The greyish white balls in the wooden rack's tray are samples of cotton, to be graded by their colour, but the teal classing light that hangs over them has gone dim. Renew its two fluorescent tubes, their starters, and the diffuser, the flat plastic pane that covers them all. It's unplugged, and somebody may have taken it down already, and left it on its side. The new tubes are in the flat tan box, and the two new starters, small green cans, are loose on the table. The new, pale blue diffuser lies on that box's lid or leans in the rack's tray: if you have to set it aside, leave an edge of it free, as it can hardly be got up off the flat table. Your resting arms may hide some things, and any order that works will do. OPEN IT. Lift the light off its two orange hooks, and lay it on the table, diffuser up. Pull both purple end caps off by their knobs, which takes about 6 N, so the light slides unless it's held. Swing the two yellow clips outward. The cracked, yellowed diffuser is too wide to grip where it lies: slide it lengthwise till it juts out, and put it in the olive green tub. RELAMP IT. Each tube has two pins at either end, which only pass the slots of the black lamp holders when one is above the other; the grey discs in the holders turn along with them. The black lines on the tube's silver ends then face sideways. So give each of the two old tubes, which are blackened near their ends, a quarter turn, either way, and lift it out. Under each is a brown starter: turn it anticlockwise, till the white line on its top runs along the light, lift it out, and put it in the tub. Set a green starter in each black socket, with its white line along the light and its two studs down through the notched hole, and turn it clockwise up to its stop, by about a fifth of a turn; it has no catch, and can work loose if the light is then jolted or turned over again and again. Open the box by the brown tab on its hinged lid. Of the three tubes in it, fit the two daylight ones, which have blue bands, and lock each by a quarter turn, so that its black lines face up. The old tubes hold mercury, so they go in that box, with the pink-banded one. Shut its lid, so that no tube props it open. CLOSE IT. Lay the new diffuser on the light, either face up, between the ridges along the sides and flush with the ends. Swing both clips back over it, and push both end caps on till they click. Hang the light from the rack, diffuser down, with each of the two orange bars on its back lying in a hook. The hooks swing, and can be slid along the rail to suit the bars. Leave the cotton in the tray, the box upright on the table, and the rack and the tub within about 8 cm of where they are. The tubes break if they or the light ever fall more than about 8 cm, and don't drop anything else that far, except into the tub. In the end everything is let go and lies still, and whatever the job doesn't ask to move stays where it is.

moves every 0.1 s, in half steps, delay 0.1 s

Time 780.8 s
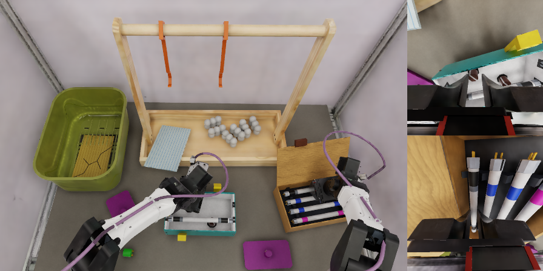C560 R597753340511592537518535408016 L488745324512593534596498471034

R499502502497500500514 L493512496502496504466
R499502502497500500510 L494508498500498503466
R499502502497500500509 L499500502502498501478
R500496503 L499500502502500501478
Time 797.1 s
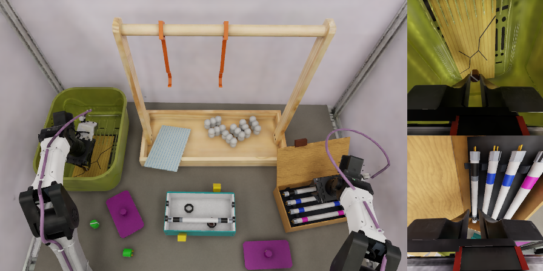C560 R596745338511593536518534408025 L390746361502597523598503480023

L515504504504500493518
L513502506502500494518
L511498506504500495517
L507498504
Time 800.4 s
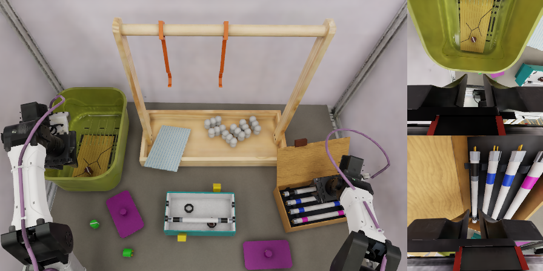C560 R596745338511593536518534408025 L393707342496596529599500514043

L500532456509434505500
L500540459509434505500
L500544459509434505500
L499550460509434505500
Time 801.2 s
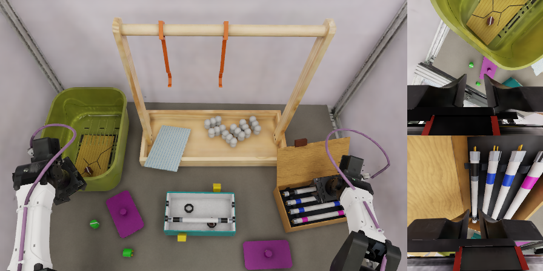C560 R596745338511593536518534408025 L399716323479594527575498566046

L496588468511442506500
L491572482508454506500
L491574482505462507500
L490572484502470507500
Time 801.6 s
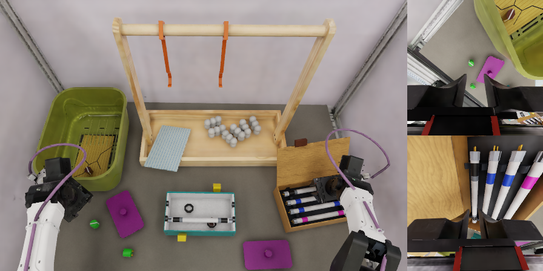C560 R596745338511593536518534408025 L401727316473593524558496581046

L492580475499476507500
L492568478496480507500
L489558488496486507500
L487552494496490507500
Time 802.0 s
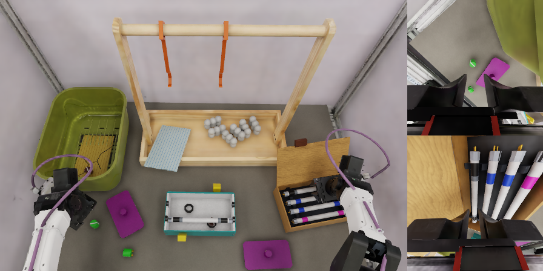C560 R596745338511593536518534408025 L402736312471593521550495587046

L488550493494494508500
L488550490494496508500
L488544490494496508500
L488544490492496506500
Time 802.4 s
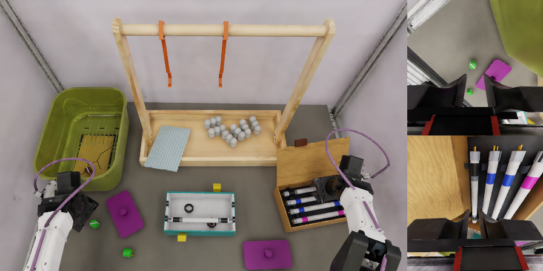C560 R596745338511593536518534408025 L402740311471593521548495587046

L488542490491496508500
L488542490491496508500
L487542487489496507500
L487540487489496507500
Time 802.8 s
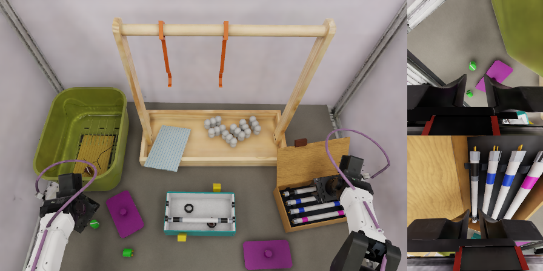C560 R596745338511593536518534408025 L402742311471593522548494588046

L487534487489498507500
L487532487489498507500
L487532487489498507500
L489532485488498505500
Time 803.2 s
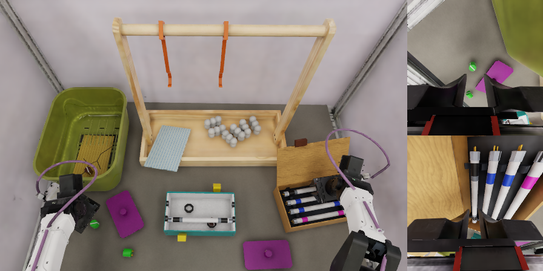C560 R596745338511593536518534408025 L402743311471593522548494588046

L490528487488498505500
L492516491493498505500
L494504498
hold
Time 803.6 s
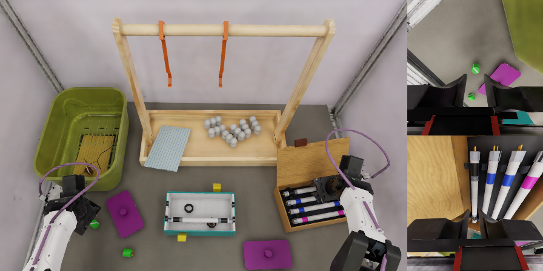C560 R596745338511593536518534408025 L401747310468593517547500588046

hold
hold
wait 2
L504510511503516500500
L506524524507532501500
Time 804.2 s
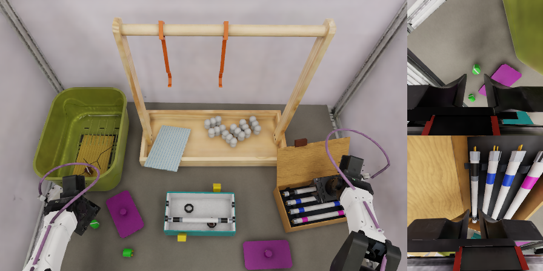C560 R596745338511593536518534408025 L400747310467593517547500588046

L508536522507532501500
L510542516504526498500
L511542509501516496500
L513544500497510495500
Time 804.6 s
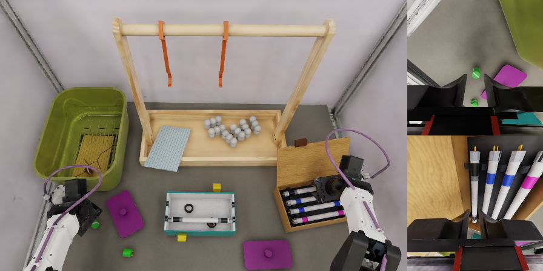C560 R596745338511593536518534408025 L400752310467592521555500584046

L513534497497508495500
L513522500498508493500
L511510506499508494500
L509506508499506494500
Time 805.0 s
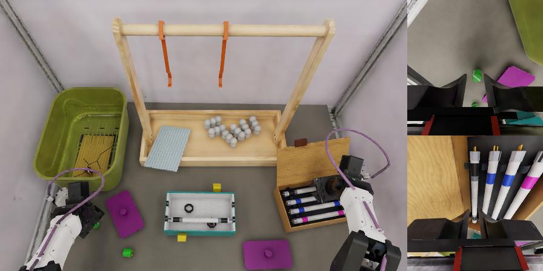C560 R596745338511593536518534408025 L400756310468592521556501583046

L510508503499506494500
L510508503499506494500
L509506502499506494460
L507504501498504496460
